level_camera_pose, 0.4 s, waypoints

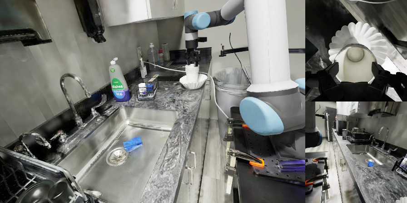R 221 270 969, 0 100 0, 41 0 -91, 67. Camera 574, -7 46 89, 99 15 0
R555568492500600500541500409067

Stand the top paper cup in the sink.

R555562492500600500541500409067
